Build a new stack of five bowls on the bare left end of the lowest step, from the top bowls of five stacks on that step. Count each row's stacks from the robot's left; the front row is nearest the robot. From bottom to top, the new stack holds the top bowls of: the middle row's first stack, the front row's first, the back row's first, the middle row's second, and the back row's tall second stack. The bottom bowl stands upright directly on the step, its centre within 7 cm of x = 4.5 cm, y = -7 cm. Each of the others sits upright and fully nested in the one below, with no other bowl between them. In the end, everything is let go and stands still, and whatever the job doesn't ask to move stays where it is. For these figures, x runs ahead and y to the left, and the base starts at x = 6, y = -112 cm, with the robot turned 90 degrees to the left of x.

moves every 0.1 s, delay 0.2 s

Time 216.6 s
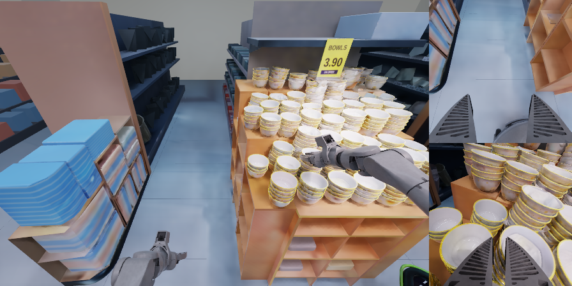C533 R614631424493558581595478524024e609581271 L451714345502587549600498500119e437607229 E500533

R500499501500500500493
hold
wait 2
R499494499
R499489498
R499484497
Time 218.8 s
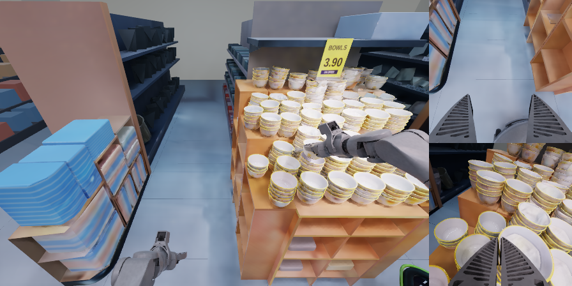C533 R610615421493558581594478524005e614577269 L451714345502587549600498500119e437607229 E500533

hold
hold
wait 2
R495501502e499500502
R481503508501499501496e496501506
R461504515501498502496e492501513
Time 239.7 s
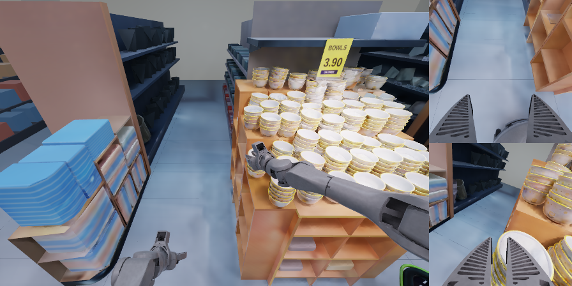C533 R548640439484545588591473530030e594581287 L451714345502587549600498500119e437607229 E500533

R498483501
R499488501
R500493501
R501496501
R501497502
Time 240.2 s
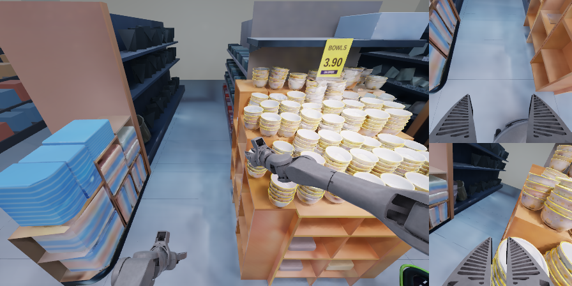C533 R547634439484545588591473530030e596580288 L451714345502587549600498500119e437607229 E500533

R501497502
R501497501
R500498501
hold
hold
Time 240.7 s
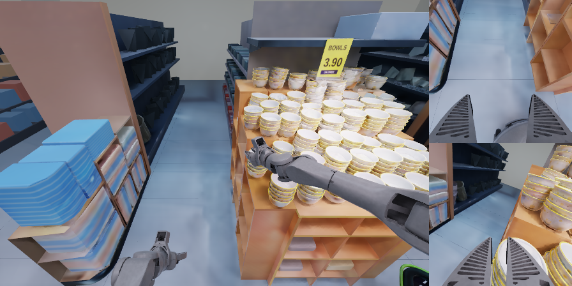C533 R547634439484545588592473530030e596580288 L451714345502587549600498500119e437607229 E500533

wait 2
R499499497e501501498
R495496490499501501500e503503494
R491493479e507506488
R489490469498500501500e510508482
R490487464e513508479
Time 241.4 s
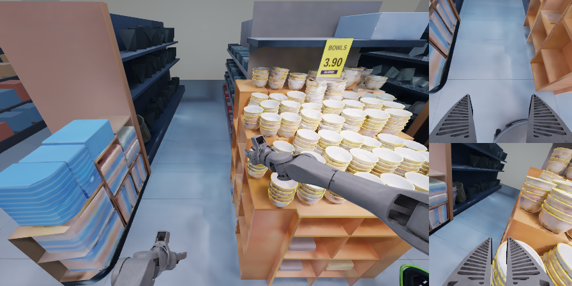C533 R546630437485544588592474529030e597580286 L451714345502587549600498500119e437607229 E500533

R492485462e514507478
R495484463499498499500e513506479
R497486469500498498500e511505481
R498495478e507503487
R499502489e503502494
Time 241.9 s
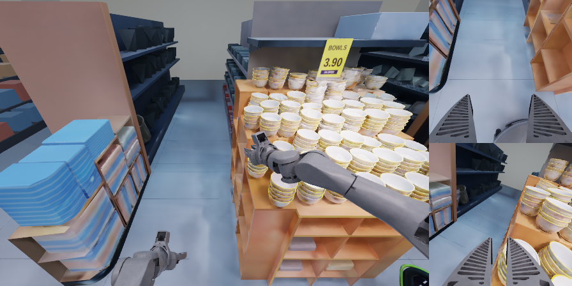C533 R542619423484544588592475529030e602583279 L451714345502587549600498500119e437607229 E500533

R500503496
R500503498
R500502498
R500502498
R500502499
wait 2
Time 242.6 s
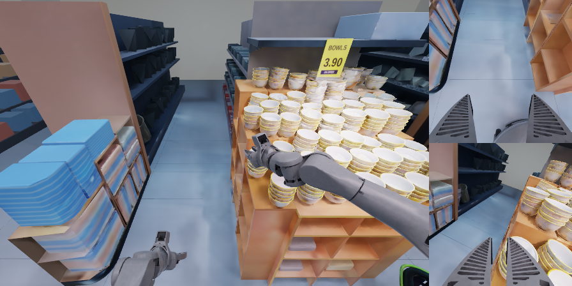C533 R542618419484545588592474530030e603583276 L451714345502587549600498500119e437607229 E500533

hold
hold
hold
hold
hold
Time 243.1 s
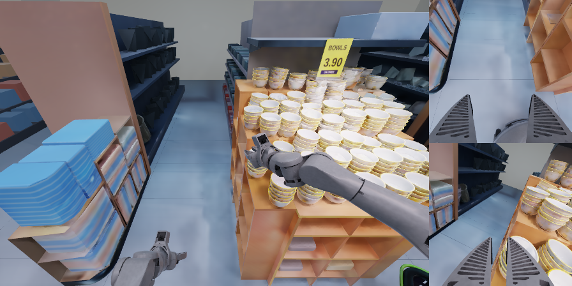C533 R542618419484545588592474530030e603584276 L451714345502587549600498500119e437607229 E500533

hold
hold
hold
hold
hold
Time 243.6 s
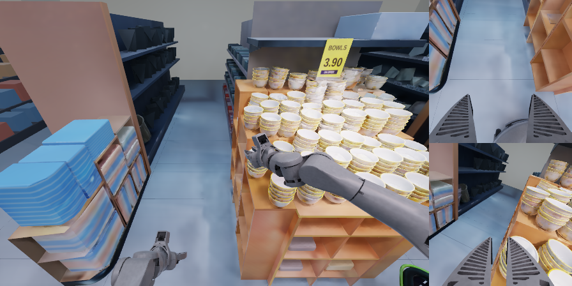C533 R542619419484545588592474530030e603584276 L451714345502587549600498500119e437607229 E500533

hold
hold
hold
hold
hold
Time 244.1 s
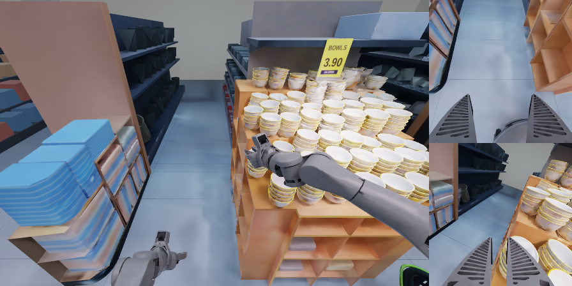C533 R542618419484545588592474530030e603584276 L451714345502587549600498500119e437607229 E500533

done
